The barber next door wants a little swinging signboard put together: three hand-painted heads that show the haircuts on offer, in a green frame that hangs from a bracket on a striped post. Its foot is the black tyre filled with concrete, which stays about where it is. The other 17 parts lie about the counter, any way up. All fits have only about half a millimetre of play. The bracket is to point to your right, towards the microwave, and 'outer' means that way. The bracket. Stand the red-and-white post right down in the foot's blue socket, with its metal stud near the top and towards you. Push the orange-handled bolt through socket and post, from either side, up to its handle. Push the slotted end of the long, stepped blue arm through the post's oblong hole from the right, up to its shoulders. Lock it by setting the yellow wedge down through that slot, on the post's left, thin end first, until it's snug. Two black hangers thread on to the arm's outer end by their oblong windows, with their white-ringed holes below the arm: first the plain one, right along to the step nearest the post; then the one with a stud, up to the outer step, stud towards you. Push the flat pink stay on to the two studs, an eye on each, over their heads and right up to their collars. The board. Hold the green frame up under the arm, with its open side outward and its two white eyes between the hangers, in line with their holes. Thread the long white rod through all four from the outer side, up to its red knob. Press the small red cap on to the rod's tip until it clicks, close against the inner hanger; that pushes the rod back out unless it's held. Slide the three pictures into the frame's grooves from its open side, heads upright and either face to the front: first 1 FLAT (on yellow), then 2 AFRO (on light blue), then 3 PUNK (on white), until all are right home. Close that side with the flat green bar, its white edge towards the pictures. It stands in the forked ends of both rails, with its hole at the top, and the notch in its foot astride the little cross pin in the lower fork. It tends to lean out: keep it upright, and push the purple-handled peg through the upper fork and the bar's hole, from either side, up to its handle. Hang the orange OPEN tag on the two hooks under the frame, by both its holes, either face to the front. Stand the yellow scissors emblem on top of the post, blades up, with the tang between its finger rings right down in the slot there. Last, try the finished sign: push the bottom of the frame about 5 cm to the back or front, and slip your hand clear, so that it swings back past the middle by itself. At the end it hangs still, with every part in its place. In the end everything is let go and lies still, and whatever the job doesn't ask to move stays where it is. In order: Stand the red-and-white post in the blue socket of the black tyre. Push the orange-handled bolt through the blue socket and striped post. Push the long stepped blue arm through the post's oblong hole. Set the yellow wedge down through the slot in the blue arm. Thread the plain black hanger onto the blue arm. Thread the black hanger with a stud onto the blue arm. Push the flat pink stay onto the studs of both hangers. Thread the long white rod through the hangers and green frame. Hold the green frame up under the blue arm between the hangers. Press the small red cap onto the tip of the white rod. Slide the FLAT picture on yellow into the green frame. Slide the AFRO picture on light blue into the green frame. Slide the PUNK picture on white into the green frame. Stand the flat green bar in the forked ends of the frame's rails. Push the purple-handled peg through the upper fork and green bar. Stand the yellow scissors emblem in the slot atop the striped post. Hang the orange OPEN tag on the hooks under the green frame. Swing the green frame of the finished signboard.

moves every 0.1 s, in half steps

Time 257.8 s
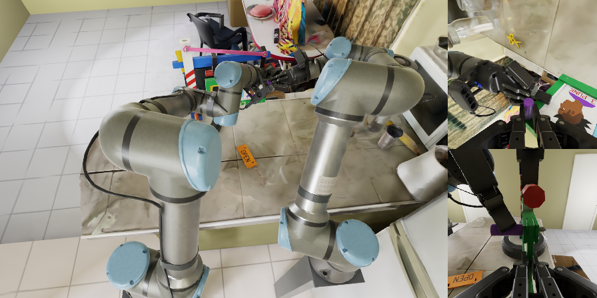C556 R534688456404524484484499599008 L537673450550562560429570487014

hold
hold
hold
R500500500499500498516 L500500500501500502516
R500500500499500498516 L500500500501500502516
R500500500500500500516 L500500500500500500516
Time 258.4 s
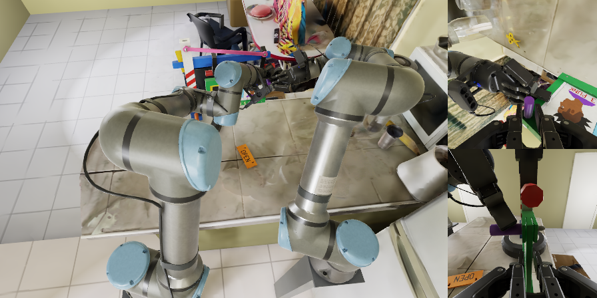C556 R534689456404525484484500599021 L537673451550562560429569488026

R497498499500500500507 L502498499500500500507
hold
hold
hold
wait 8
R524494504 L491490489
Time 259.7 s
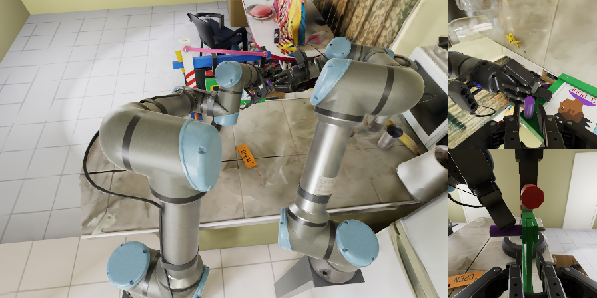C556 R534688456404525484484500599024 L537673450550562560429569488029

R545490507 L481478479
R574486514502502499500 L470466465
R584490515501502494500 L464460459
R592508517502504482540 L468464461
R591526515501504468540 L473472470
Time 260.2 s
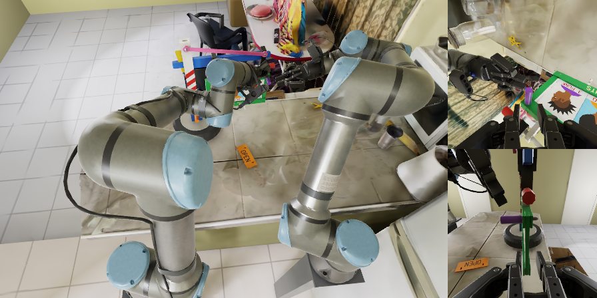C556 R550687459406532486485500599031 L531665443550562561429569488029

R603550519502508451540 L486488485
R614558521501508440540 L491496494
R627570523503510431537
R627570523503510431524
R631572522505510430512
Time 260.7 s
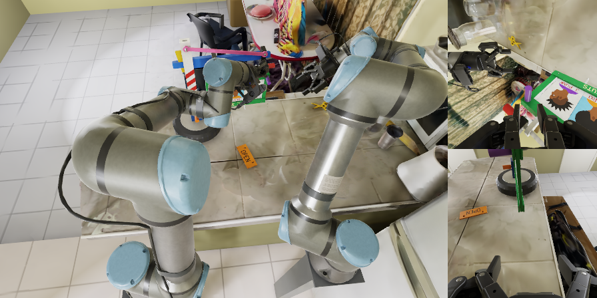C556 R574700463428569492492503600086 L530664441550562561429569488029

R630570523505510430500
R631568522504510428500
R628568521504510428500
R617562519504510436500
R606560517503508443500
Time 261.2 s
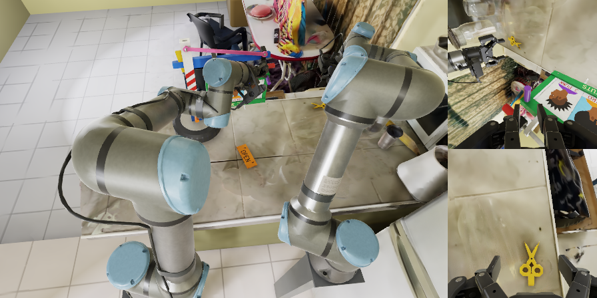C556 R606716469481598499502501600086 L529664441550562560429569488029

R581550514501506457500
R564540511500504464500
R532524505500504481500
R513512501500502493500
R500506500
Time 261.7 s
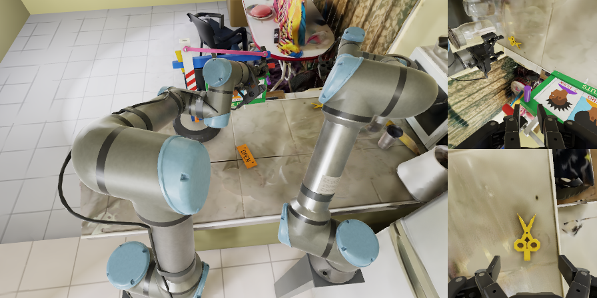C556 R616722471501600500505500600086 L529664441550562560429569488029

R500504500
R500504500
R502504499
hold
hold
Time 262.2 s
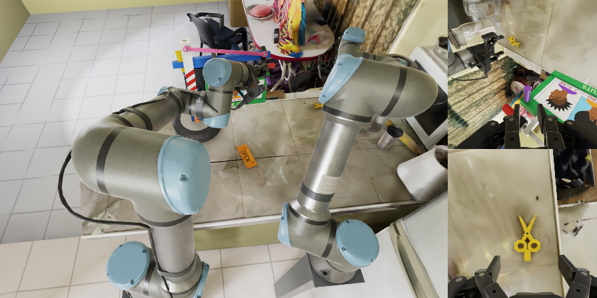C556 R616722471500600500505500600086 L529664441550562560429569488029

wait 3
R500522500
R500544500
R500560500
R500560500
R500556500
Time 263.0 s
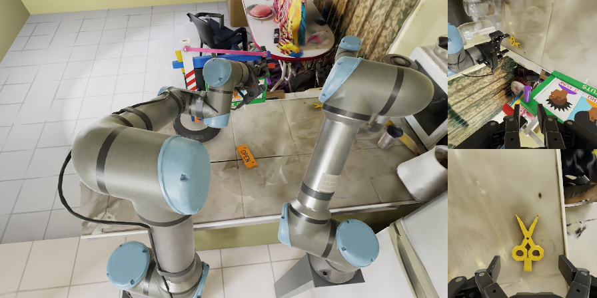C556 R616732471500600500505500600086 L529664441550562560429569488029

R500550500
R499530498500500500460
R499514498500500500460
R499502498500500500460
R500500500500500500460
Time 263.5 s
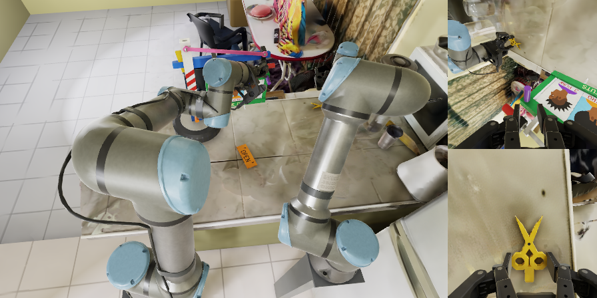C556 R616737471500600500505500600055 L529664441550562560429569488029

R500500500500500500460
R500500500500500500460
R500500500500500500460
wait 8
R500478500 L476504496
R500456500 L451508491
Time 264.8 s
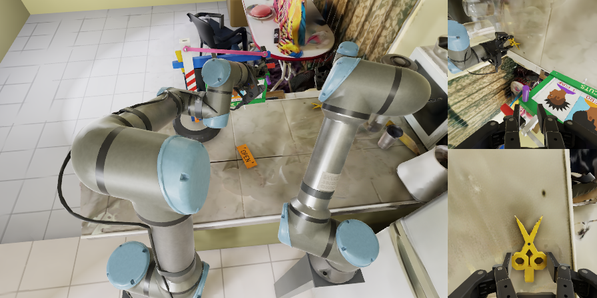C556 R616737471500600500505500600055 L529664441550562560429569487029

R496426501 L418510484
R493414500503502501490 L403510482
R472398497506506506490 L383512478499498498500
R453388494511510510490 L375516476
R436376494514512515490 L370518472
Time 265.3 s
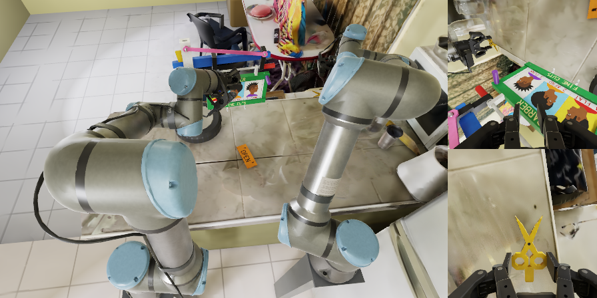C556 R612718470497600503508498600055 L506668437550562560430570486029

R431376490514512515490 L370520472500498500500
R426374489515512516490 L372520471
R425376487515514516490 L372522471499496498500
R422374486516514518490 L372524471
R420376487516514518490 L372526469
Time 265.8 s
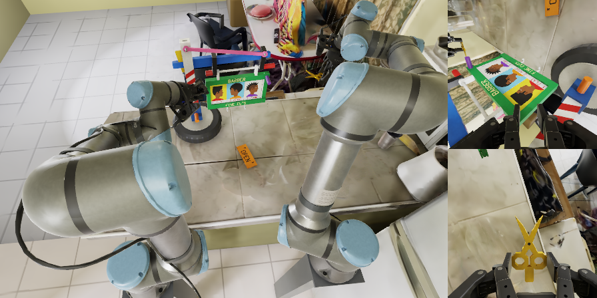C556 R595687467484597517521487597055 L473674430549562561431570484029

R417378487516514518490 L375526469500498500500
R416380485516516518490 L376528466499496498500
R415382483516516518490 L391530468
R414382485518516520490 L404530469499496498500
R409384485518516520490 L430524476
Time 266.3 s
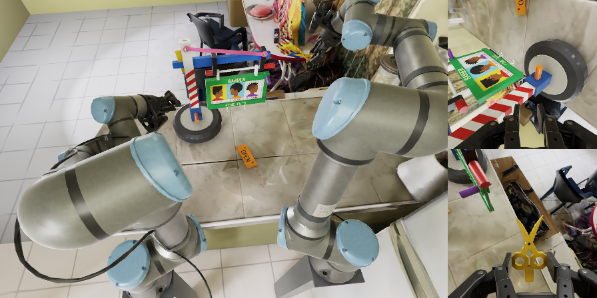C556 R578663465474592530534479592055 L449680423548562561431571482029

R408384486519518521490 L445520481
R404388484519518521490 L474510489
R404390484520518523490 L490504495
R400396482521518522490
R397396481522520524490
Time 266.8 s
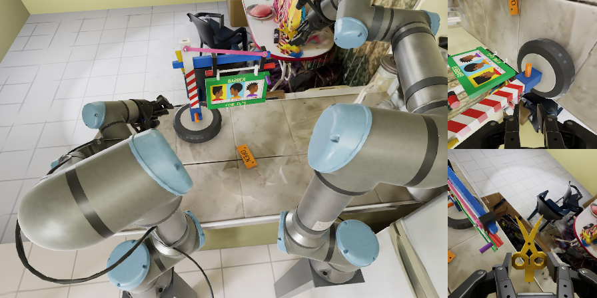C556 R554636461464579550553473581055 L442683421548562562432571482029

R392402480522520524490
R389404479522520526490
R384412480522522526490
R382416479525522527490
R376426478526524529490
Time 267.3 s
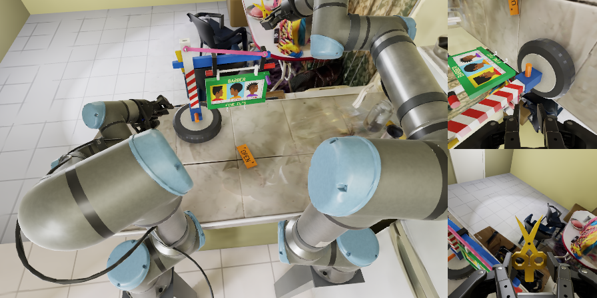C556 R531617458460562568569472567055 L442683421548562562432571482029

R374434475527524530490
R369444475527526530490
R367452475527526530490
R365470476528526532490
R362480475529526534490
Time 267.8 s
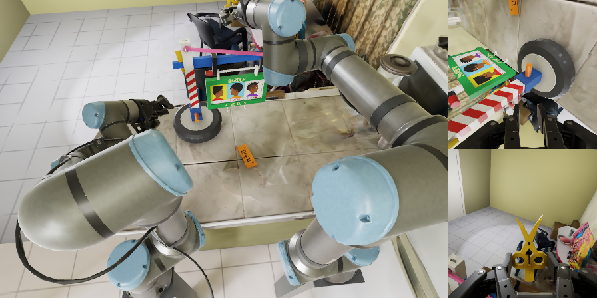C556 R501604453464535586587479545055 L442683421548562562432571482029

R361496473529526534490
R361504473528526532490
R375516476524524530490
R389522479522522526490
R415526483518516520490
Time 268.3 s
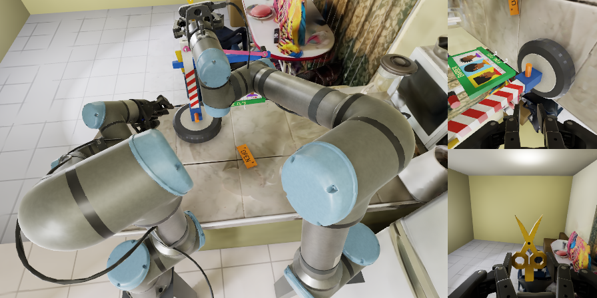C556 R470607447478507597597495522055 L442683421548562562432571482029

R434524486514514515490
R464530492508508509490
R480538494504504507490
R495528496
R496514498
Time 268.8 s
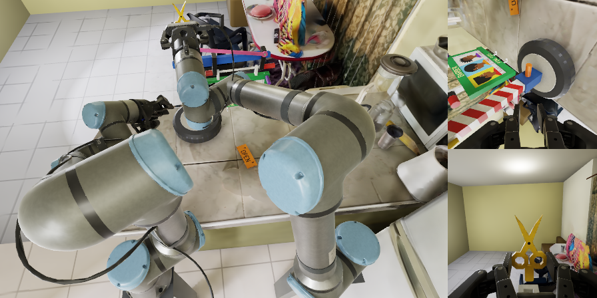C556 R463613446483500599599500517055 L442683421548562562432571482029

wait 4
R499504498
R501510497
R501516497
R501520497
R499514498
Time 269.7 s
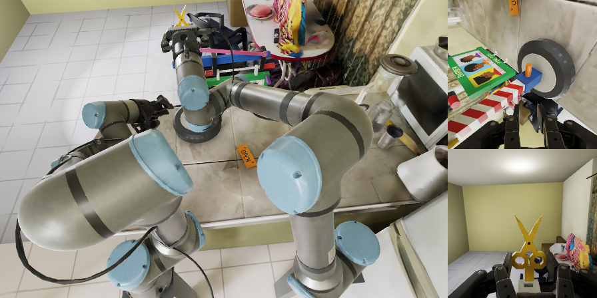C556 R463616445483500599599500517055 L442683421548562562432571482029

R499506498
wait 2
R500504500
R500506500
R500508500
R500506500498500501490
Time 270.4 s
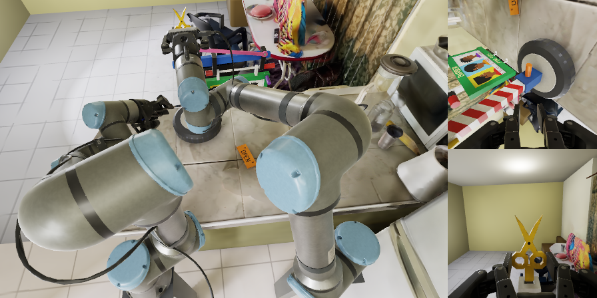C556 R463617445483500599599501517055 L442683421548562562432571482029

R500506500
R500506500
R500504500
R500506500
R500506500
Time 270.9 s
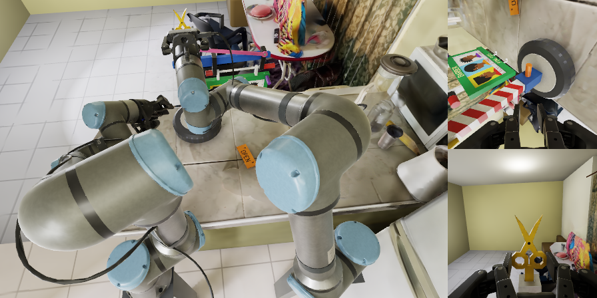C556 R463618445483501599599501517055 L442683421548562562432571482029

R500506500
R500506500
R500508500
R500508500
R500504500
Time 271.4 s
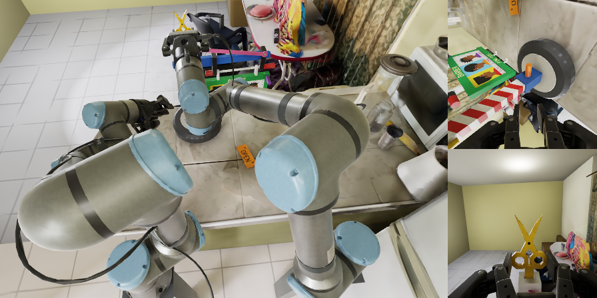C556 R463619445483501599599501517055 L442683421548562562432571482029

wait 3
R500504500
R500506500
R500508500
R500508500
R500506500
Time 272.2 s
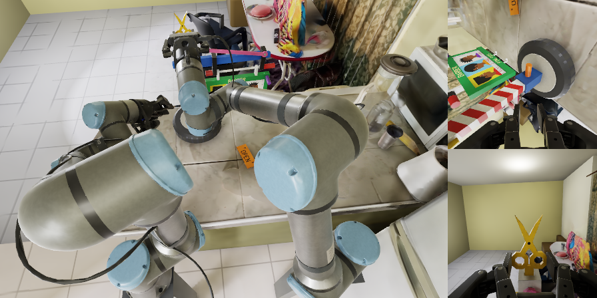C556 R463620445483501599599501517055 L442683421548562562432571482029

R500506500
R500506500
R500508500
R500506500
R500508500
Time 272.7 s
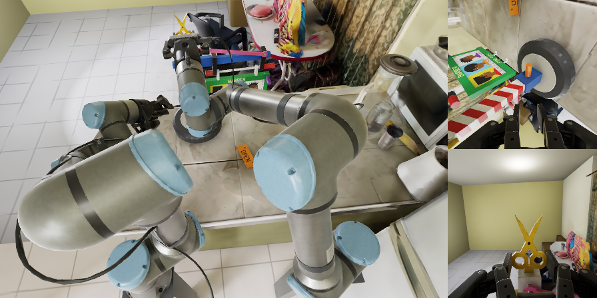C556 R463621445483501599599501517055 L442683421548562562432571482029

R500506500
R500508500
R500506500
R498506501
R498504501
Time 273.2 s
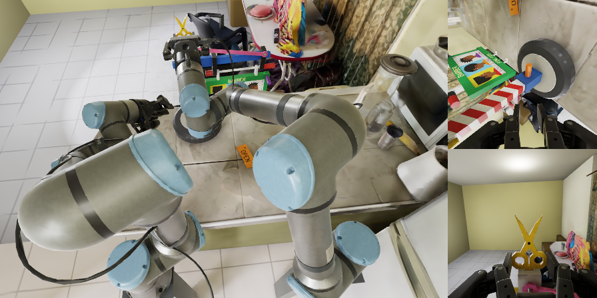C556 R463622445483501599599501517055 L442683421548562562432571482029

hold
hold
hold
R500500500500500500520
R500500500500498500520
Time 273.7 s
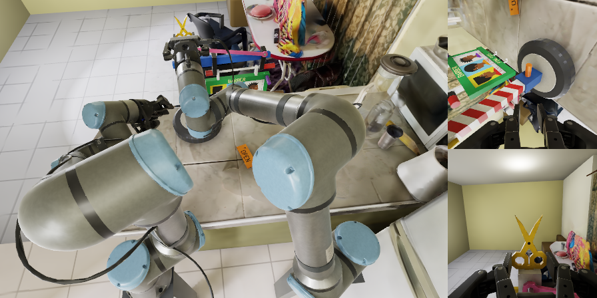C556 R463623445483501599599501517058 L442683421548562562432571482029

R500500500500498500520
R500500500500500500515
R503496501
hold
hold
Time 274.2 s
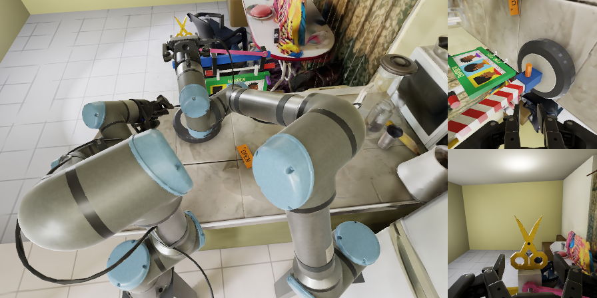C556 R463623445483501599599501517075 L442683421548562562432571482029

hold
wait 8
R505500478
R508500457
R512498430
R514496422
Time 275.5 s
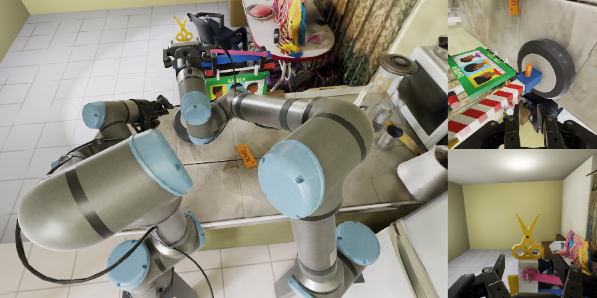C556 R464623437483501599599501517075 L442683421548562562432571482029

R525494432497500499500 L521512496495500503540
R531492449494500499500 L544522491489500509540
R551488476490500499500 L575540483479502516540
R566488491487500499500 L591548479475502521531
R594482506480500499500 L610556474470502524517
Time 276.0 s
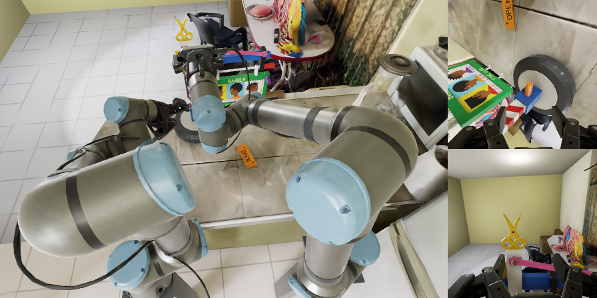C556 R475622429483508598599501517075 L456690417541574552425560474073

R610480507476500496500 L617560474470502527505
R629474511472502497500 L621564474467504526500
R631476510472502497500 L621564474467504526500
R624476510473502499500 L623564473465504527500
R611480509476500496500 L623564473466504529500
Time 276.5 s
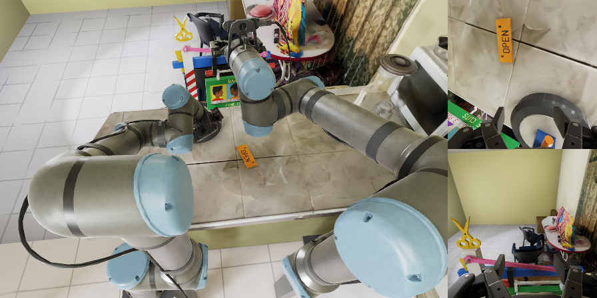C556 R503617431485530594599502516075 L484704411524592529413534464075

R586484508482500498500 L623564473468504528500
R568488506486500497500 L623564473468504528500
R534492504493500500500 L612560475470502524500
R514494503 L603554478472502523500
L578542480478502517500
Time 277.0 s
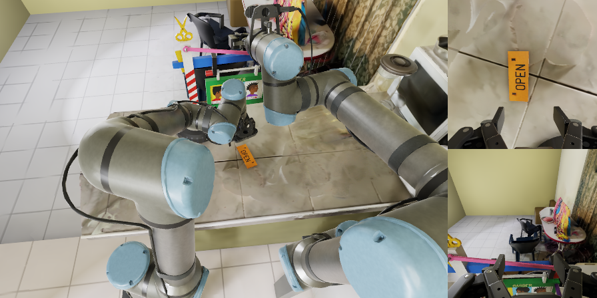C556 R514615432485538591599502515075 L510717405505600506408507461075

L564534485481502515500
L532520491491500508500
L513510498
hold
hold
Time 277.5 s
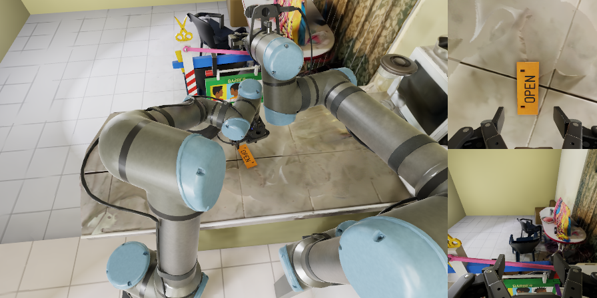C556 R514615433485537591599502515075 L516720404500600500408500461075

hold
L498522501
L498544501
L497562499
L497562499500502500500
L497556499
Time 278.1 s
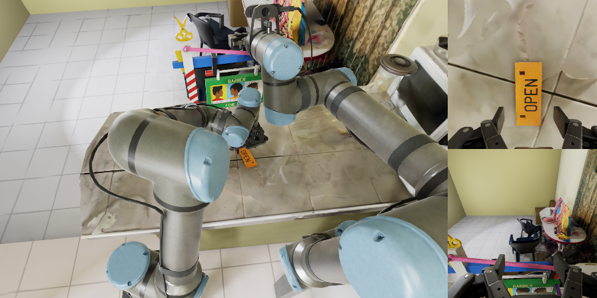C556 R514615433485537591599502515075 L516729404500600501408501462075

L500550500
L499530498498500501460
L499514498498500501460
L499502498500500500460
L501502502500500500460
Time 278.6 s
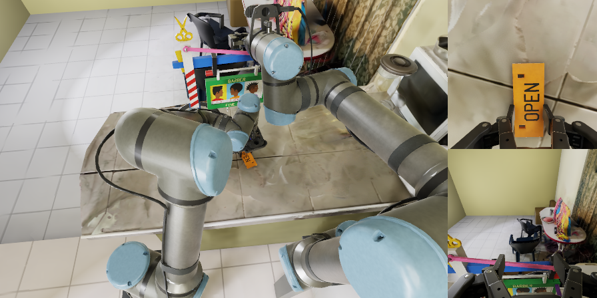C556 R514615433485537592599502515075 L516735404500600500407500462045

L501502502500500500460
L500500500500500500460
L500500500500500500460
hold
hold
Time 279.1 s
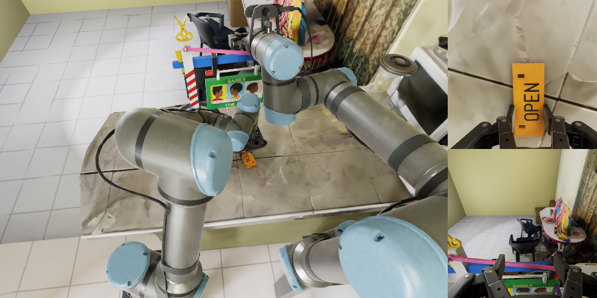C556 R514615433485537592599502515075 L516735404500600500407500462045

hold
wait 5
R497506525492498495460 L500478500
R494512549486496493460 L499456498
R493526585476494489460 L504434502505496497490
R492536601472492487460 L509430506510490493490
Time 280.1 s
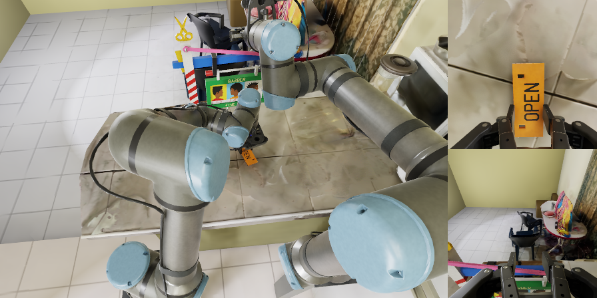C556 R513617443485547587598499518039 L516728404501600501408501461045

R494550619464490485460 L519444511520480490490
R496560622460486486465 L525460512525474486490
R504574619455486489477 L530472516534464483490
R506584613453484490492 L529474519539458479490
R513598597451484494500 L522476519544452476490
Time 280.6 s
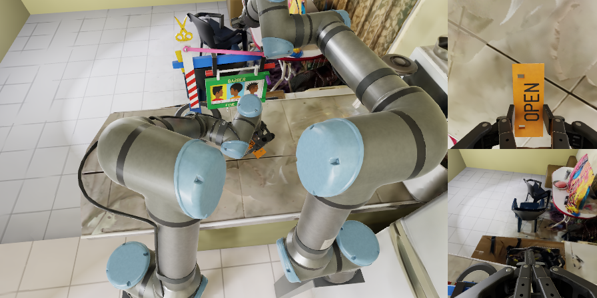C556 R513633470482574564596498529000 L522720408510596526422524442045

R517606589447484496500 L513476520546452475490
R526620569444484503500 L500474519547450474490
R527626556444484505500 L495476518546450475490
R534636530444486513500 L482478516546450475490
R534636516445488514500 L474478515546450475490
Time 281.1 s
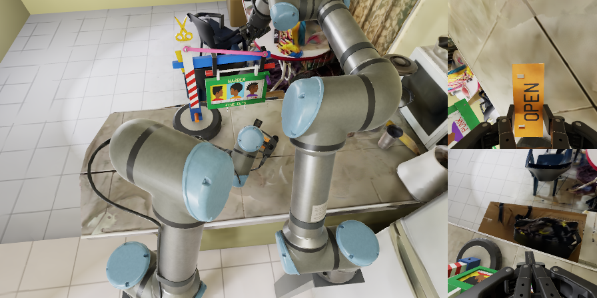C556 R519661483473593524591517538000 L521714412509577564457561433045

R539638494447490518500 L459478515546450475490
R537634483449490521500 L453478512546450475490
R539632468451494524500 L444480510542454477490
R539630461455498527500 L442482509541456478490
R538620452461500525500 L447486506531466482490
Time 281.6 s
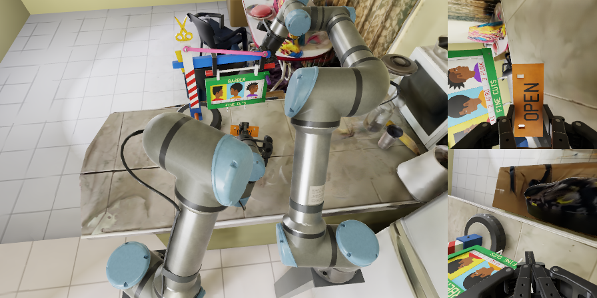C556 R527688479457590489584544532000 L511710415494552585491585448045

R534614449464502526500 L456488505526472485490
R525590455473502520500 L474490507518480491490
R522572460478502517500 L489496512515484493490
R516542459488502510500 L515500516507492496490
R513528454492502505500 L529504519
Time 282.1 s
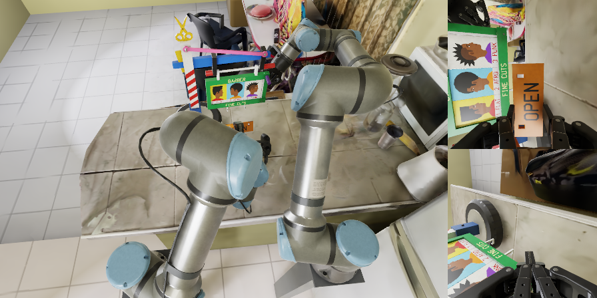C556 R534708468444578472576562519000 L507709418484540590505592460045

R509510458 L525502512
R505498468 L510502505
R505496475498498501500
R504498476497498499500
R505500478492500498500
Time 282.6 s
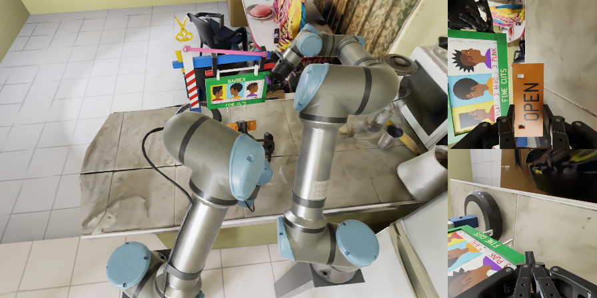C556 R535709461443577470576563518000 L509709419484540590506592460045

R504500476489500498500
R505498471483500496500
R507502467481498496500
R507502462478500495500
R505500463476500496500
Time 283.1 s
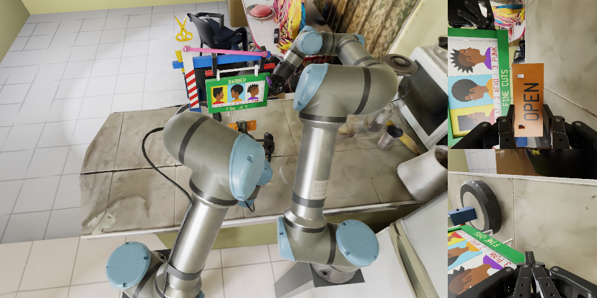C556 R536708455445574461577563510000 L509709419484540590506592460045

R505498461476500496500
R505496461476498496500
R505496461476498496500
R507494462476498496500
R504492462478500495500
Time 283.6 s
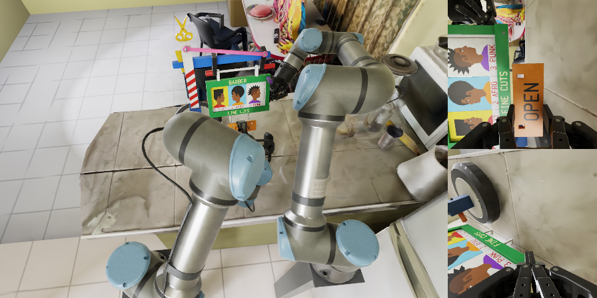C556 R538707446448566447579561498000 L509709419484540590506592460045

R504490462478500495500
R505490463478500495500
R506488465476498496500
R502492477486498497500
R501498490494498499500
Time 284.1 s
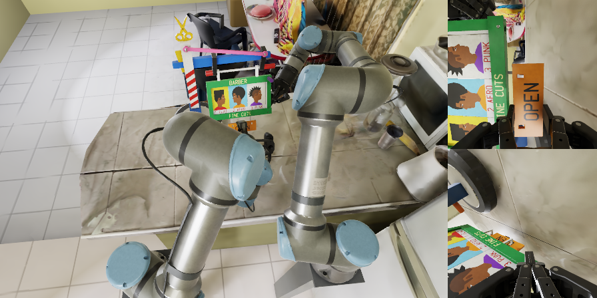C556 R539705439449559437581558489000 L509709419484540590506592460045

hold
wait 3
L498504508
L498508516500504500490
L497508514
L499506506
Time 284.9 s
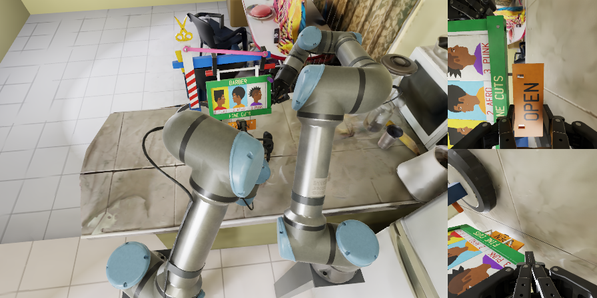C556 R539705439450559437581558490000 L509709421485540591505592461045

hold
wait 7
L498502504
L497502507
L498502508
L500500507
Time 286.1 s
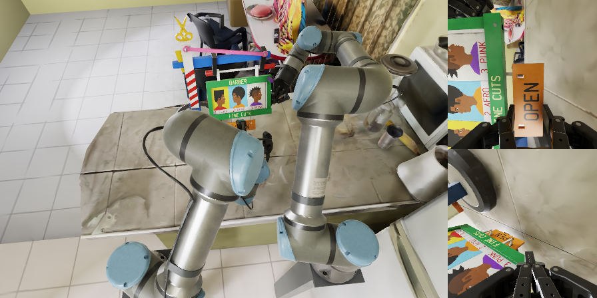C556 R539705439450559437581558490000 L508710422485540590505592460045

L500500507
L500500507
L500500507
L499502506
L499502506
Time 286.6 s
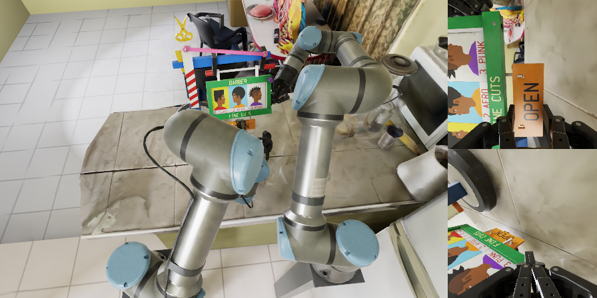C556 R539705439450559437581558490000 L508711423485540590505592460045

L500500507
L501500504
L501500504
L499502506
L500500507
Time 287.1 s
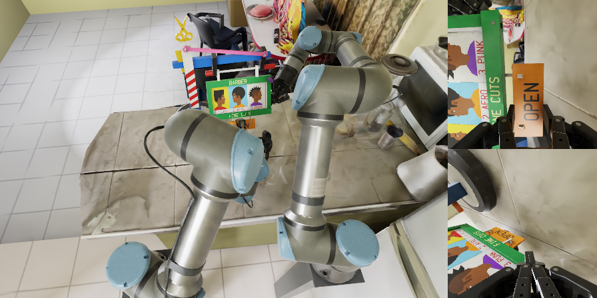C556 R539705439450559437581558490000 L508711424485540590505592460045

L500500507
L500500507
L499500506
hold
hold
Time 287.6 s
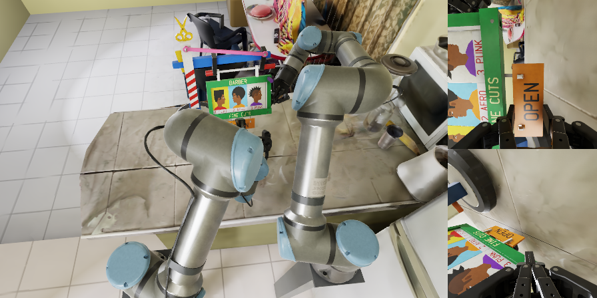C556 R539705439450559437581558490000 L508712425485540590505592460045

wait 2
L500500500
L501502497
L501504497
L499504496
L499504496
L501502497
